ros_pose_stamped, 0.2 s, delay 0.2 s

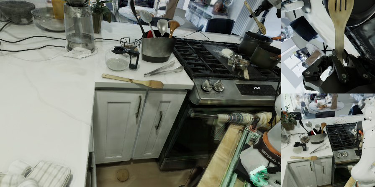R 403 -779 290, 46 -57 -68, 6 78 -62, 24. Camera 215 635 445, 44 -64 -63, -74 -66 15
pose: {position: {x: 0.4035, y: -0.7788, z: 0.2900}, orientation: {x: -0.052, y: 0.914, z: -0.328, w: 0.235}}
gripper: {position: 0.0243}

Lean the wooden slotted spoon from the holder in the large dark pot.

pose: {position: {x: 0.4113, y: -0.7854, z: 0.2929}, orientation: {x: -0.062, y: 0.910, z: -0.333, w: 0.237}}
gripper: {position: 0.0000}
